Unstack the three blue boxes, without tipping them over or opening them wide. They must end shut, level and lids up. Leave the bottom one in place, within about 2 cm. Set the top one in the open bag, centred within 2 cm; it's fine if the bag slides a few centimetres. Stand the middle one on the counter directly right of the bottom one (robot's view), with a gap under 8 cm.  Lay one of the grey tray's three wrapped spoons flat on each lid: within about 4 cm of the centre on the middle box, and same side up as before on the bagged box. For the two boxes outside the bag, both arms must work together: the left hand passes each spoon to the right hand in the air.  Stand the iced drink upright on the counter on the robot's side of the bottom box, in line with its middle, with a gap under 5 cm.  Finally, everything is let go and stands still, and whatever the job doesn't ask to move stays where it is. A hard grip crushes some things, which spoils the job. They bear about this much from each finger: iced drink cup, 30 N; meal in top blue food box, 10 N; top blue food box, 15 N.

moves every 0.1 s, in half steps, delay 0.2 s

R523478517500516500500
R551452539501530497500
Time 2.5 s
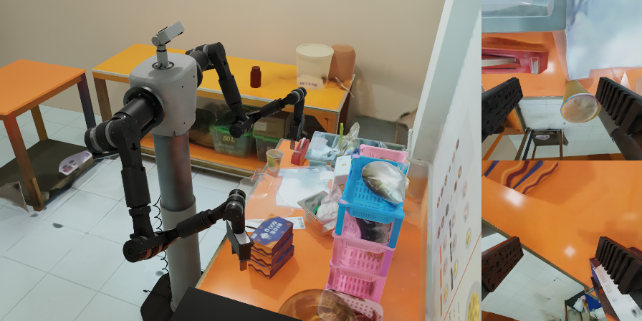C534 R493796527502600498535497406080e421769524 L565801730496600498465497406080e504780754

R565440549502532495500
R565438550502534495500
R541460532501518497500
R517482517
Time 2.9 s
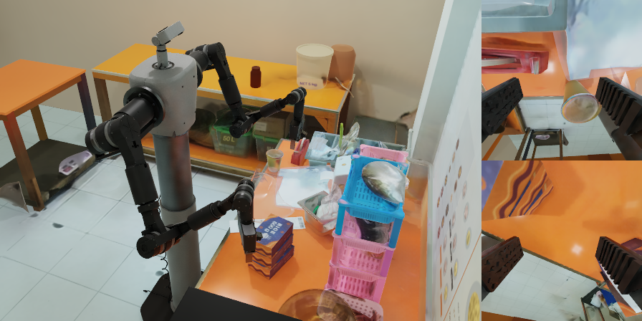C534 R502789532502600497512497401080e430767529 L565801730496600498465497406080e504780755

R504494505
R502496506
R502496506
R502496506
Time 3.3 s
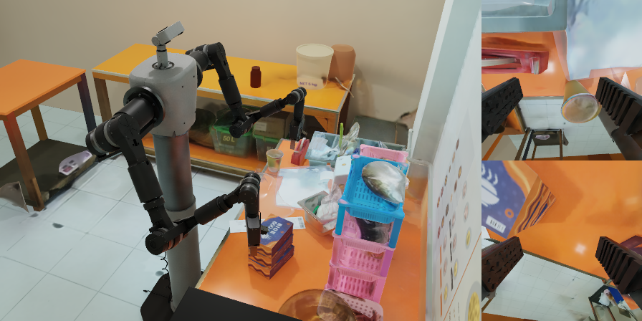C534 R505785535502600497507497400080e437765533 L565801730496600498465497406080e504780755

R501496502
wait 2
R513502506501506497500e506502511
R545504518502522495500e528500536
R581508534504542494500e556496571
R603512554507554495500e575486598
R613512576508558497500e582476619
R603510588506552498500e577468623
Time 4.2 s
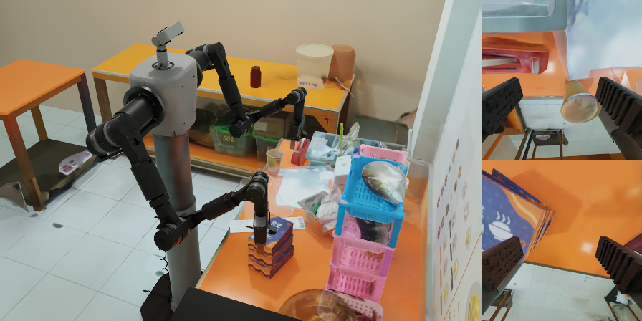C534 R520788540505600497477498403080e446764546 L565801730496600498465497406080e504780755

R587506596504542500500e564464617
R563504585503532501500e550464595
R539498560501518502500e529474562
R515498529e514488527
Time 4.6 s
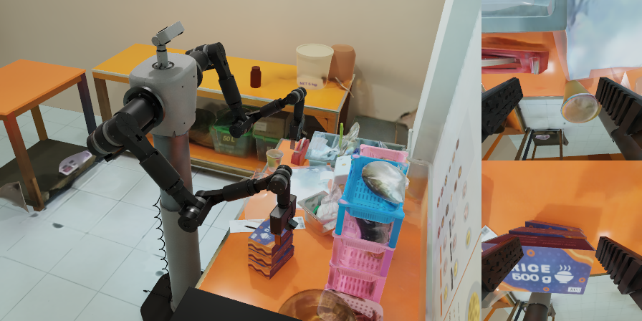C534 R536790554504600497447500415080e458759565 L565801730496600498465497406080e504780755

R503498509
hold
hold
hold
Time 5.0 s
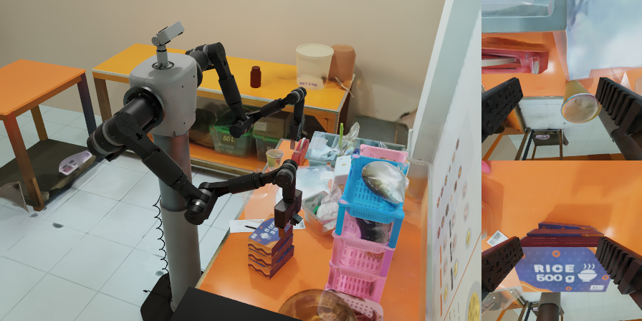C534 R540790560503600497443499418080e461756572 L565801730496600498465497406080e504780755

R502510493
R503522490
R502526489
R500520489
R500522494
R500526496
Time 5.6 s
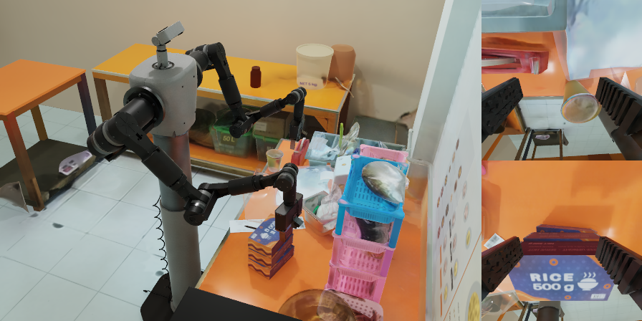C534 R540793558504600497443499418080e460757571 L565801730496600498465497406080e504780755

R499528496e491510486
R499522498e491508486
R495522498
R492524503
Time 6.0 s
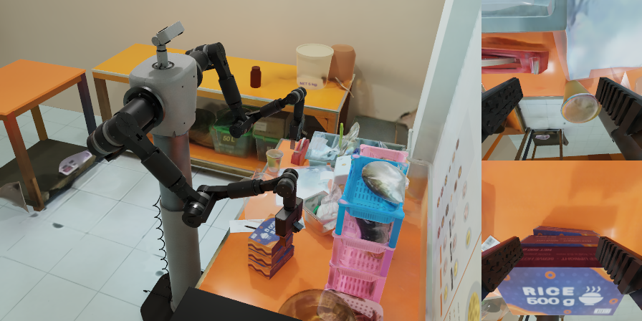C534 R541798557504600497443500418080e459759570 L565801730496600498465497406080e504780755

R493520505
R486508509
R480500514
R486502509
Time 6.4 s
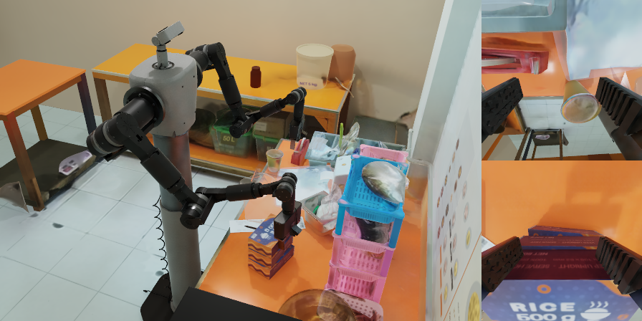C534 R539802558504600497443499418080e457761570 L565801730496600498465497406080e504780755

R486502509
R480500514
R486502509
R484502510
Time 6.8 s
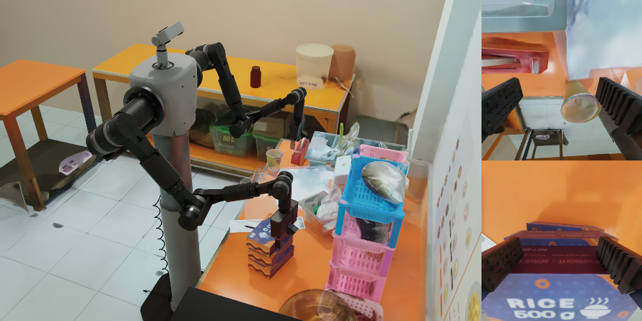C534 R536802560504600497443499418080e455763571 L565801730496600498465497406080e504780755

R480500514e483516494
R493496505e494504489
R511490490
R512456491
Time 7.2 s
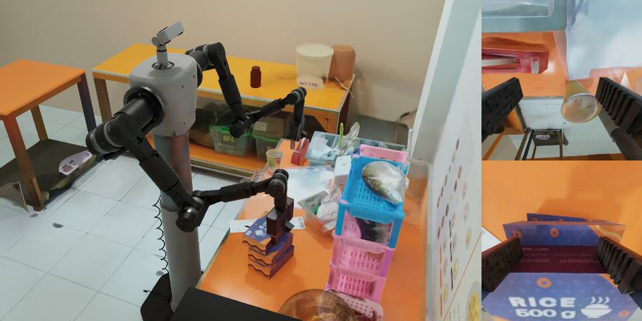C534 R533802563504600497443500418080e453765571 L565801730496600498465497406080e504780755

R505424496
R486432509487490494500
R466448523474482493500
R454460532469478497500
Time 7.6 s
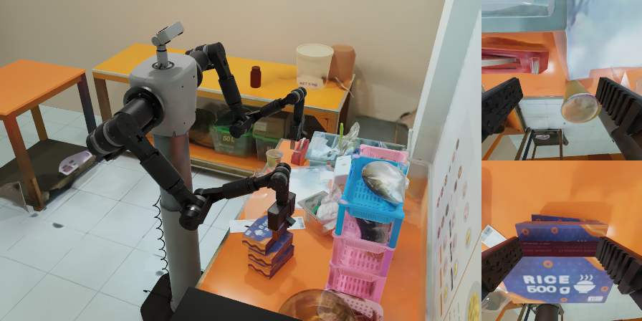C534 R533792562504600495444498417080e455762569 L565801730496600498465497406080e504780755

R454460532469478497500
R454460532470478494500
R454460532470478494500
R454458532470478494500
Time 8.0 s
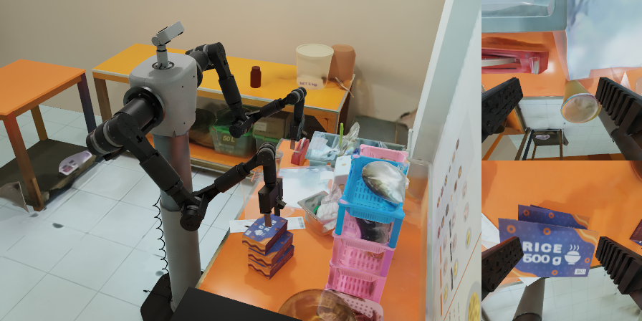C534 R523781569511596473458479412080e452765568 L565801730496600498465497406080e504780755

R456456531470478494500e500492472
R476474517482486496500e502492478
R496492501493496498500
hold
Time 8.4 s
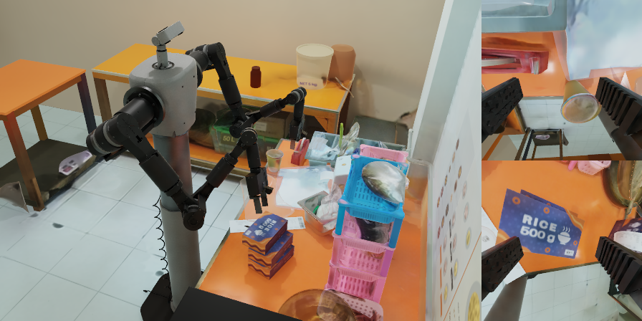C534 R515775574518589458469465412080e450766566 L565801730496600498465497406080e504780755

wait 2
R499502503e500500500
R498504507496496501500e500500500
R499510513490492502500e499498498
R498516522484488502500e499498496
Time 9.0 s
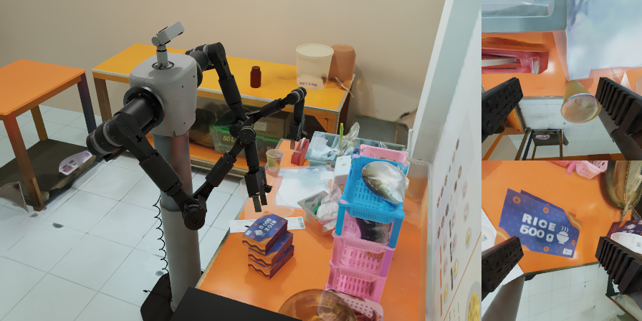C534 R515774575518588456470463412080e451765565 L565801730496600498465497406080e504780755

R494520525479486501500e500498496
R494524530475484501500e500496496
R492528531471480502500e500496494
R490532529468476501500e501496491
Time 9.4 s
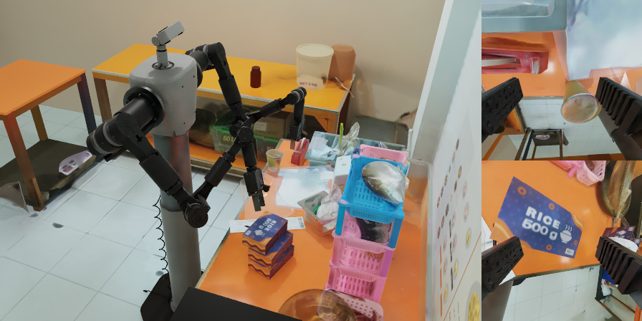C534 R514778579521582447478451416080e450765564 L565801730496600498465497406080e504780755

R486536526466476500500e500494489
R485538523461474499500e502492489
R484538519458472496500e503492486
R484538514459470494500e505490485
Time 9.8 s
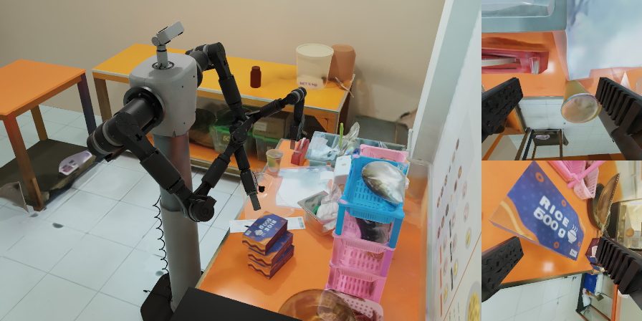C534 R511785585531568433491432427080e450764562 L565801730496600498465497406080e504780755

R484538508460470496500e505490483
R485536499459470494500e506488483
R488534496459470492500e508486482
R490530491460470491500e509486484
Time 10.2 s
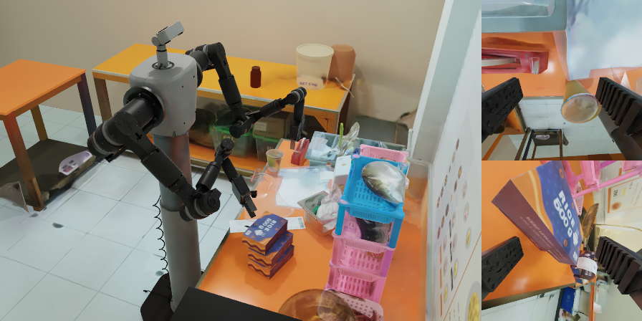C534 R508793587549545425502414450080e451762559 L565801730496600498465497406080e504780755

R491526488463470492500e508486482
R493522486468472493500e509486484
R494518485469474492500e510486486
R496514484471474491500e510486488
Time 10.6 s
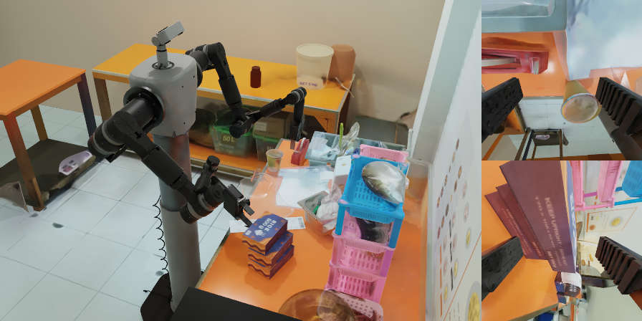C534 R506800585569518430504402479080e453759555 L565801730496600498465497406080e504780755

R497512486476478494500e508488488
R498510490482484496500e507490491
R500506494488488496500e505492496
R500502496492492496500e503494497
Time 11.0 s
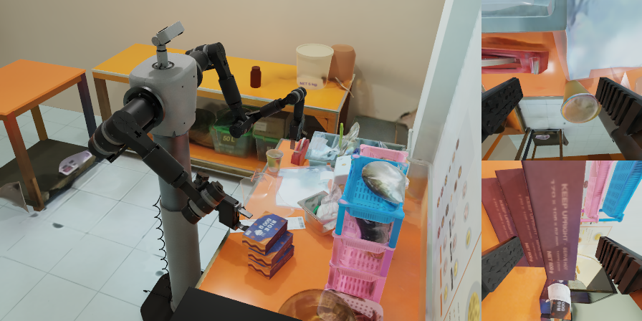C534 R505802582579504439502400495080e454757553 L565801730496600498465497406080e504780755

Re501498497
hold
hold
hold
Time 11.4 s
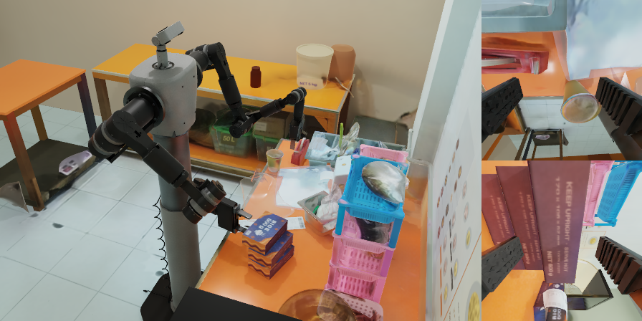C534 R505803582582500443500400500080e455756552 L565801730496600498465497406080e504780755

hold
R510500492
R520498486
R519496487
R519498487
R520500486
R522498484
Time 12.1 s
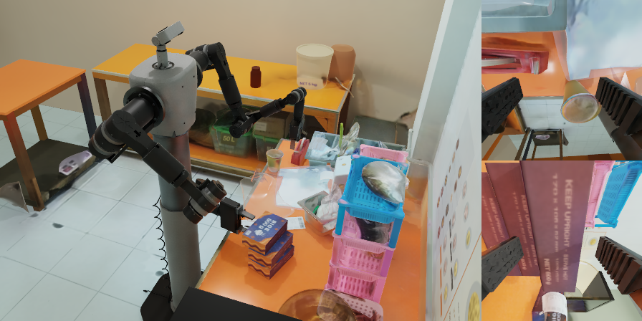C534 R509803580582500443500400500080e456754551 L565801730496600498465497406080e504780755

R522498484
R524498483
R524498483
R513502489500500500495
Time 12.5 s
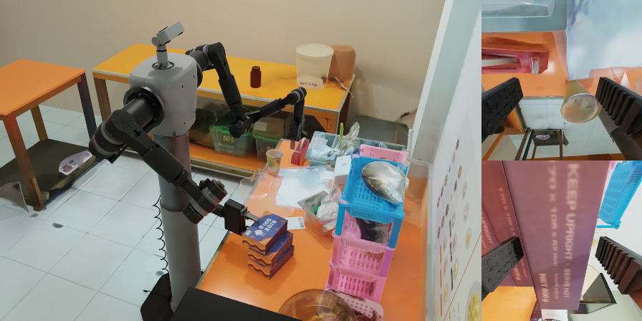C534 R513803577582500443500400500080e456753549 L565801730496600498465497406080e504780755

R502504495500500500495
R500504500500500500493
R500502500500500500493
R500500500500500500493
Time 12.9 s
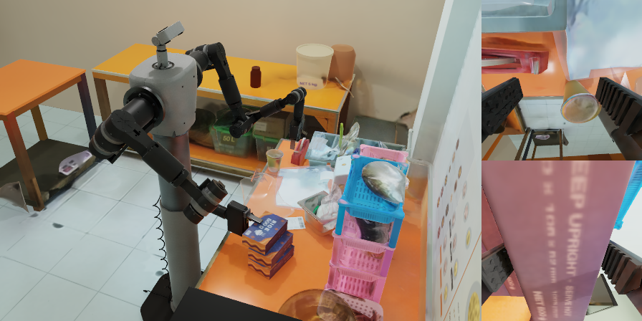C534 R515803575582500443500400500075e456752548 L565801730496600498465497406080e504780755

R500500500500500500493
R500500500500500500493
R500500500500500500493
R500500500500500500493
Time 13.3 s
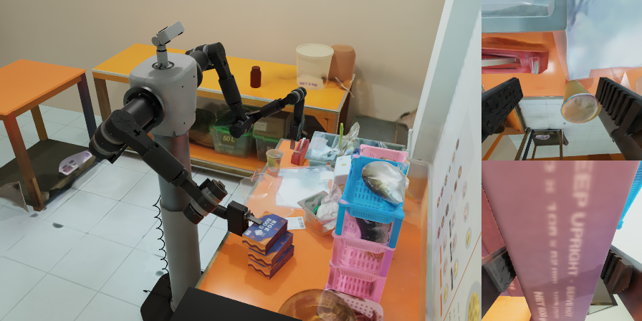C534 R515803575582500443500400501063e456752548 L565801730496600498465497406080e504780755

R500500500500500500493
R500500500500500500494
hold
hold
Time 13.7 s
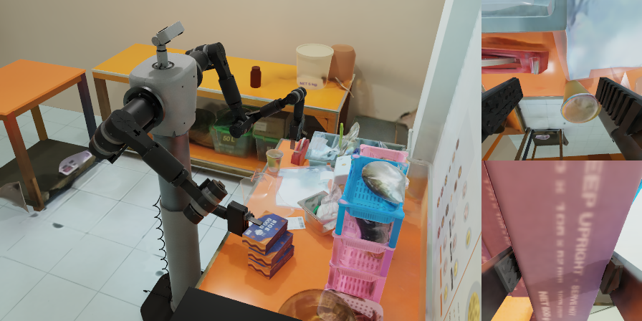C534 R515803575582500443500400500056e456752548 L565801730496600498465497406080e504780755

hold
R500500500500500500495
R500500500500500500507
hold
hold
